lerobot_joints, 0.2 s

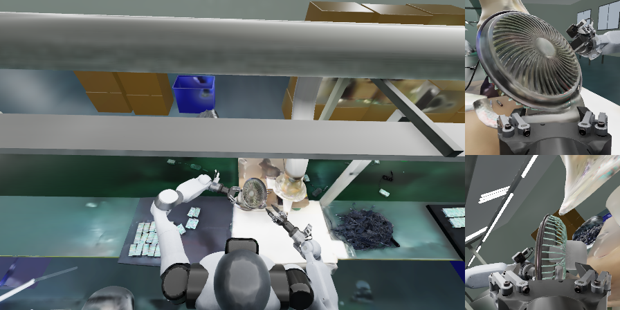R joints -101 54 52 123 75 -20 -37, 390 -200 147, 75 66 6, 54 -56 -63, 90. L joints 157 64 -88 -59 -91 -31 69, 480 -74 59, -32 -93 -19, -94 33 0, 77. Camera -62 37 1155, 64 -2 -77, 0 -100 2
{"right_j1.pos": -100.6, "right_j2.pos": 53.7, "right_j3.pos": 51.7, "right_j4.pos": 122.8, "right_j5.pos": 75.5, "right_j6.pos": -20.2, "right_j7.pos": -37.1, "right_grip.pos": 100, "left_j1.pos": 157.5, "left_j2.pos": 64.3, "left_j3.pos": -87.6, "left_j4.pos": -58.6, "left_j5.pos": -90.6, "left_j6.pos": -31.3, "left_j7.pos": 69.0, "left_grip.pos": 86}

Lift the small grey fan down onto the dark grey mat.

{"right_j1.pos": -98.0, "right_j2.pos": 53.4, "right_j3.pos": 49.5, "right_j4.pos": 122.7, "right_j5.pos": 75.5, "right_j6.pos": -20.4, "right_j7.pos": -35.2, "right_grip.pos": 100, "left_j1.pos": 157.6, "left_j2.pos": 64.3, "left_j3.pos": -87.2, "left_j4.pos": -58.3, "left_j5.pos": -90.2, "left_j6.pos": -31.3, "left_j7.pos": 68.7, "left_grip.pos": 52}
